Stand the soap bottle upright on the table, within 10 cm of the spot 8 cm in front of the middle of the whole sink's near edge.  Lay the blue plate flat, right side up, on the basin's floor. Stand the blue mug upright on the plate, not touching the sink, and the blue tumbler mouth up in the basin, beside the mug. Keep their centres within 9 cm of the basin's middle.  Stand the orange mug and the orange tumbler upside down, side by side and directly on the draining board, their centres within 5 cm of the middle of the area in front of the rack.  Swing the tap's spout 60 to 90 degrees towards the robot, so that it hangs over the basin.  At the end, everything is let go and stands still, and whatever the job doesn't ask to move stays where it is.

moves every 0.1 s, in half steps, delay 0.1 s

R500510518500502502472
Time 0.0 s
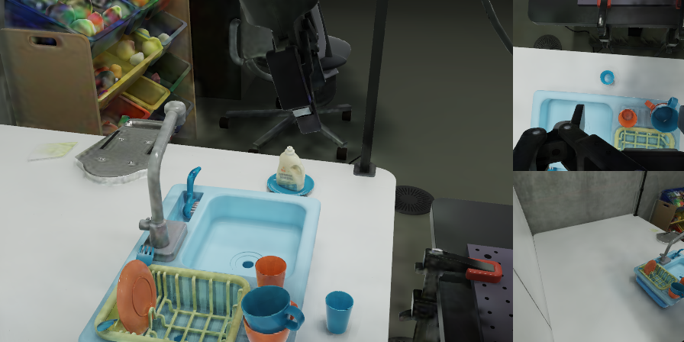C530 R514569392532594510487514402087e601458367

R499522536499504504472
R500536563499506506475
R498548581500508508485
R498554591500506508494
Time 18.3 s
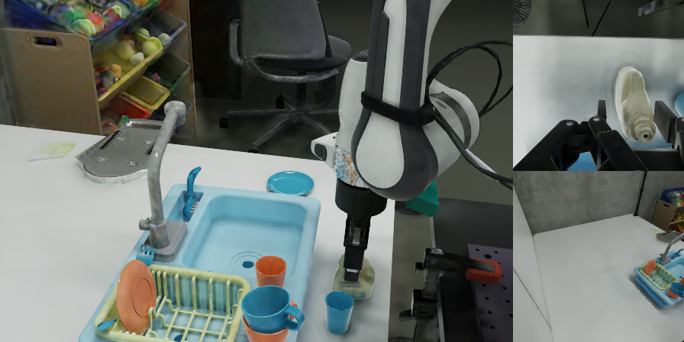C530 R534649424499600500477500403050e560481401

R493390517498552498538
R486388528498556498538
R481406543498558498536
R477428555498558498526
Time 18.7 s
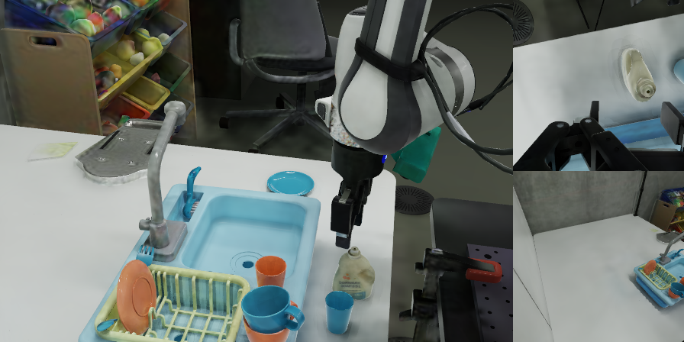C530 R531634430499600501453500412071e568472394

R479456545496544497517
R474478556497542495508
R469494565497542495500
R465502573497540495500
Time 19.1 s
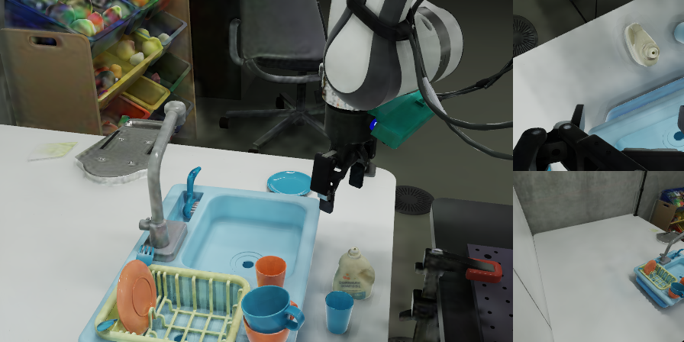C530 R528627438498600500436499423087e572469391

R461512582497540495500
R460520588497542493500
R459526594497542493500
R460530600498542491500
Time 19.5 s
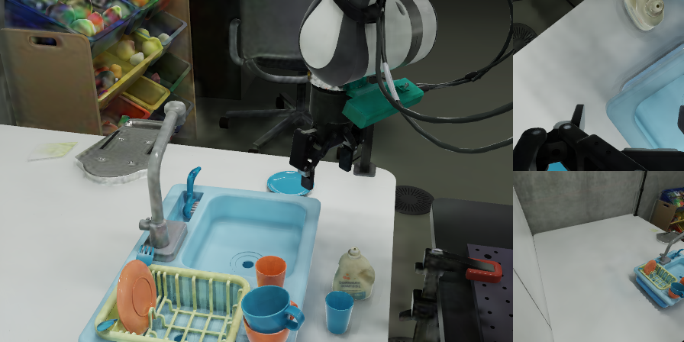C530 R523625449497600500423498436087e570471394

R461532602498544491500
R463532605497544493500
R469532606497544493500
R474532609497544493500
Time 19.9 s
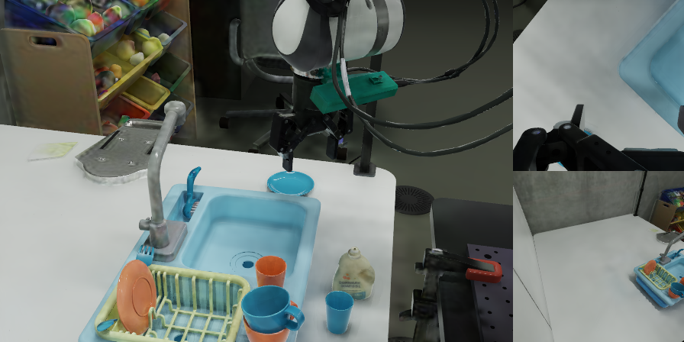C530 R517626463497600500412497453087e564476399

R479532606497542493500
R487532607497542493500
R492532609497542493500
R497532606498542491500
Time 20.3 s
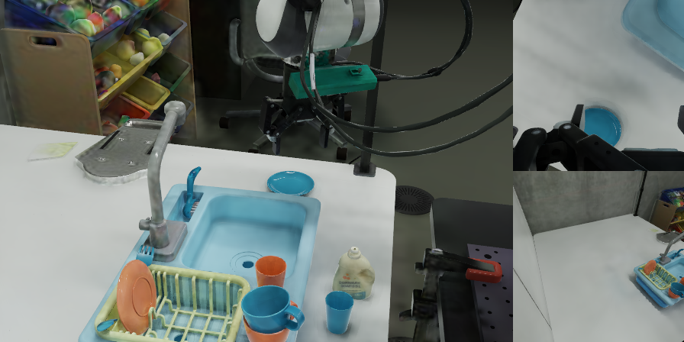C530 R515627477496600500405497470087e561482404

R503532607498542491500
R507534606497544493500
R511534606497542493500
R516542605497544493500
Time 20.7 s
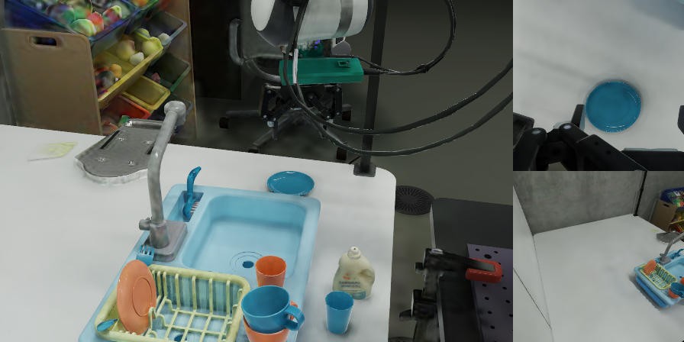C530 R516628491497600500401497489087e558488410

R518550604497546493500
R515552589498542491500
R512568580498544491500
R510582573498548491500
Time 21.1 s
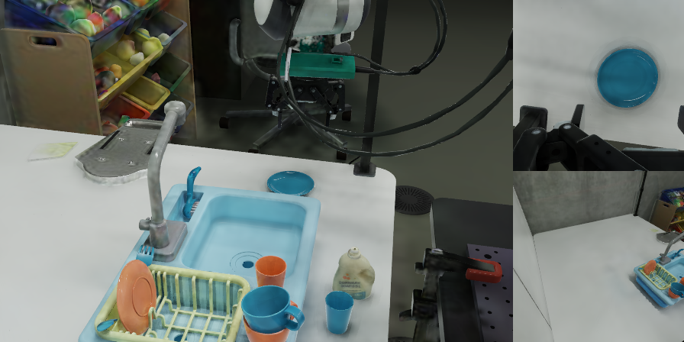C530 R519632504497600500401497510087e557496416

R507576556497540493500
R505590546497540493500
R505600538497542493500
R504596531497540493500
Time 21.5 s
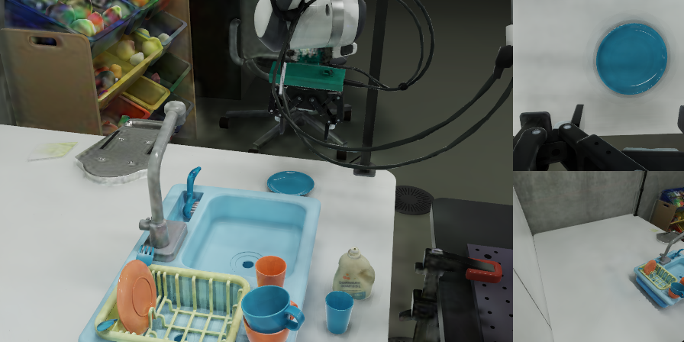C530 R520641511496600500404496529087e554505421

R504596523498534491500
R502588519500530492500
R501578515499526494500
R499568514501522494500
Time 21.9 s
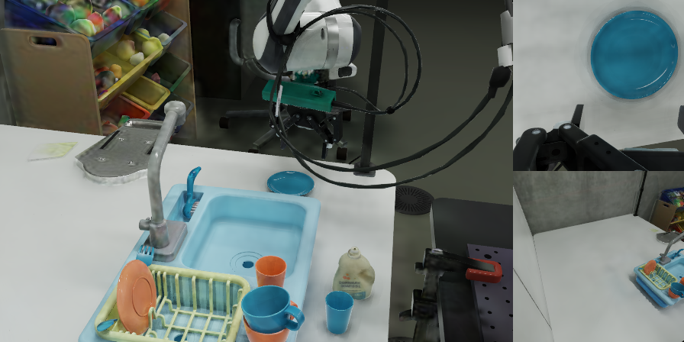C530 R520652512497600499410498543087e553514424

R501558515501518494500
R501550515501516494500
R502540513501512494500
R504538511503512495500
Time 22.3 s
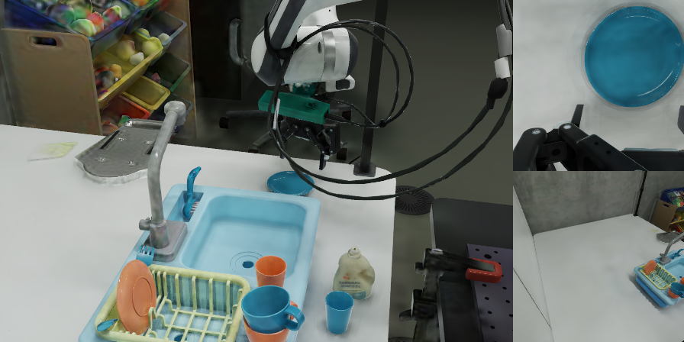C530 R519657512497600499413498549087e552519425

R504538509501512494500
R504540509501512494500
R504544509503512495500
R504540509503510495500
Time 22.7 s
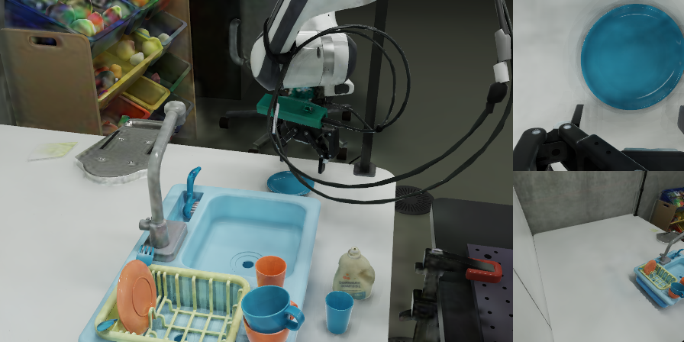C530 R519659512497600498415499552087e551520426

R504534509503508495500
R504528511503506495500
R504524511503504495500
R504524511503504495500
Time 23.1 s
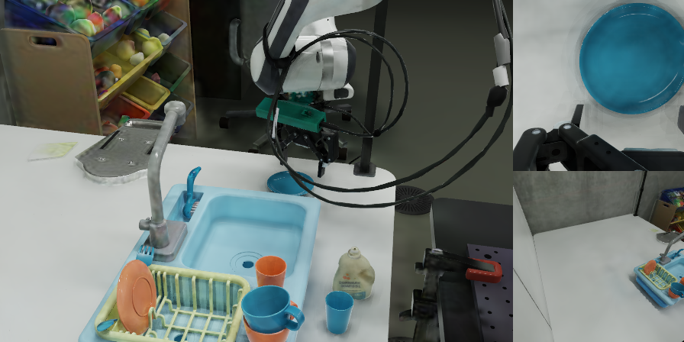C530 R519660512498600498415499553087e551522426

R506524509503504495500
R506522509503504495500
R505516507
R503508507
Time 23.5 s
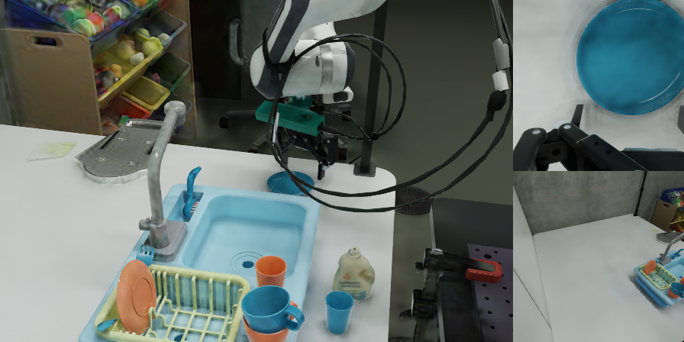C530 R520663513499600499417500555087e551524426

hold
R500496500
R500494498
R501496496
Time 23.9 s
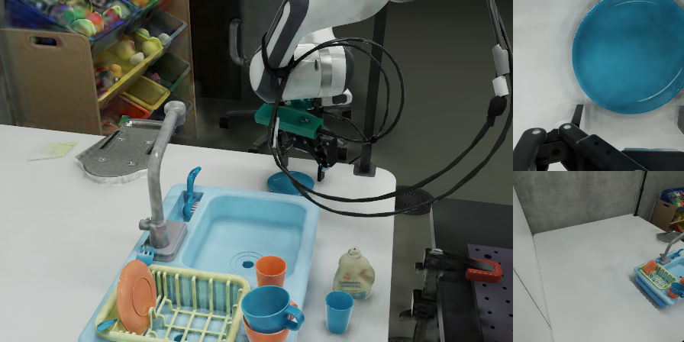C530 R520664514499600500417500555087e550526426

R503496496
R503498496
R505498497
R503498496
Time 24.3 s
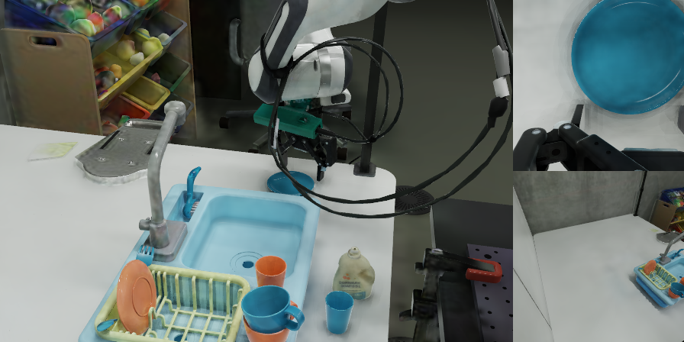C530 R520664514500600500416500555087e550526426

R503498496
R503498496
R503498496
R503498496
R503498496
R503498496
R501496496
R500496498
R500496498
R498496498
hold
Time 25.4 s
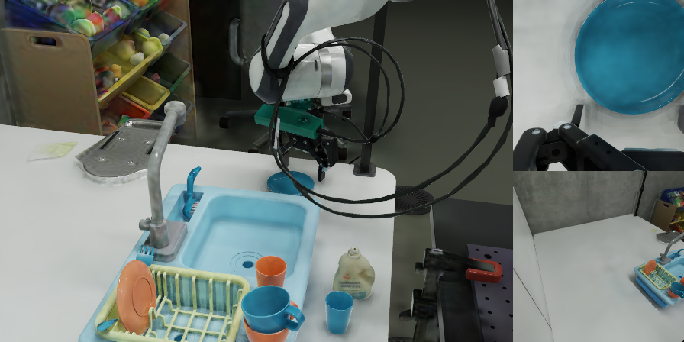C530 R520664514500600500417500555087e550525426

hold
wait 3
R492502490
R487500483
R487500483
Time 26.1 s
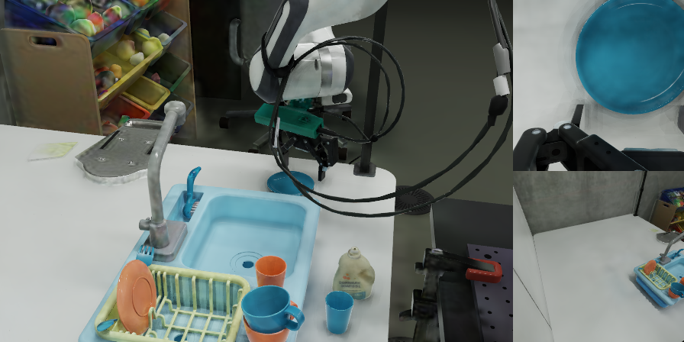C530 R520663513500600500416500555087e550525426

R486500481
R487498483
R487500483
R491500484
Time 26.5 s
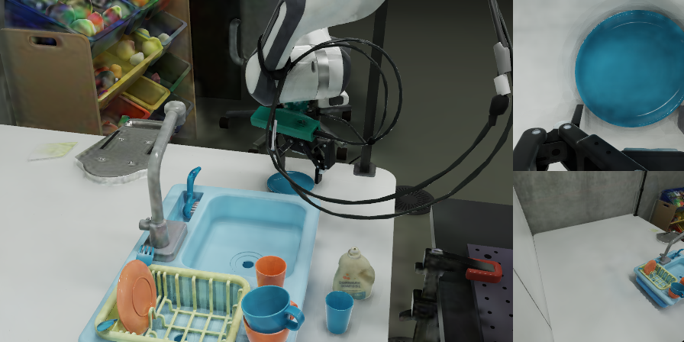C530 R518663510500600500416500554087e549524424

R493504486
R492508488
R495506493
R495506493
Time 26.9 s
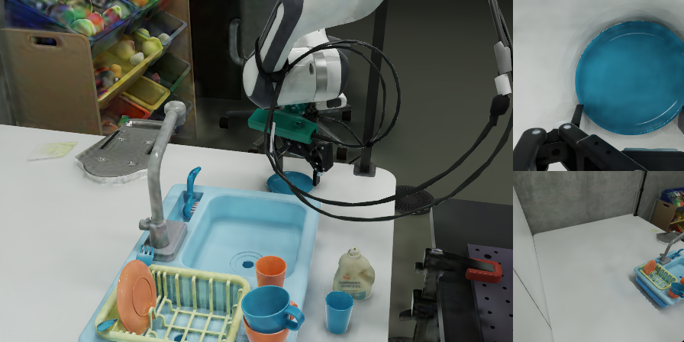C530 R517664509500600500416500554088e549524424

R497504495
R498504498
R498504498
R498502498
R498502498
hold
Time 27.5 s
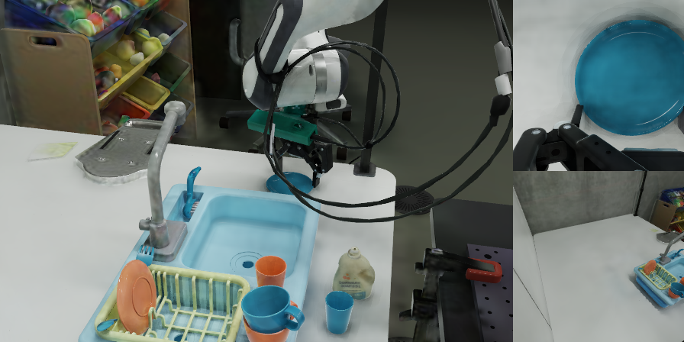C530 R517664508500600500416500555088e548524424

hold
hold
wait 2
R498498502500500502495
R500498500500500502495
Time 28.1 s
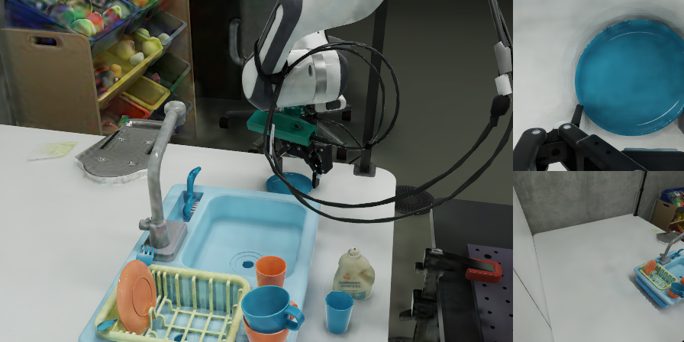C530 R517664508500600500416500555087e548524424

R500496500500500502492
R500498498500500500493
R500498498500500500490
R500500498500500500491
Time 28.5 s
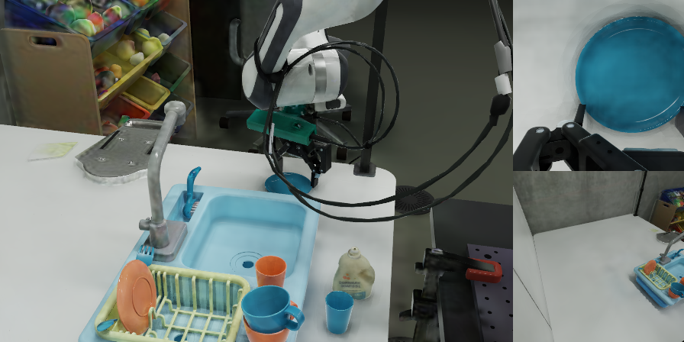C530 R516664508500600500417500555083e548523423

R500500498500500500492
R500500498500500500492
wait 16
R502484500
R500470498500498500490
R495444485500486500490
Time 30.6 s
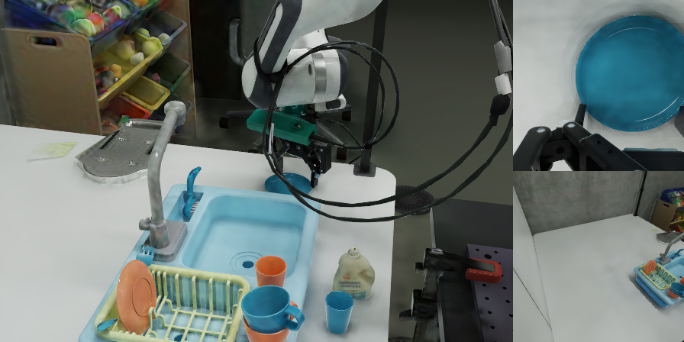C530 R517663508500600500417500555081e548522423

R488422469498476500484
R480392447498460500487
R479372433498450500490
R478368414498444500500
